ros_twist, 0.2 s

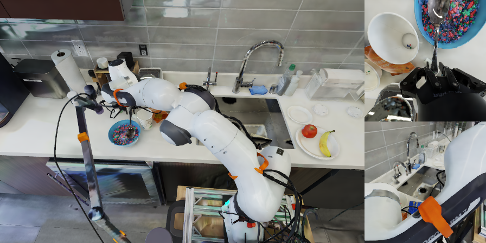R 479 616 243, 0 0 -100, -23 97 0, 38. Camera -267 249 1131, 62 5 -78, 8 -100 0

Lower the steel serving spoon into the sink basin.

twist: {linear: {x: -0.002, y: -0.001, z: -0.001}, angular: {x: 0.00, y: 0.00, z: 0.00}}
gripper: {position: 0.039}
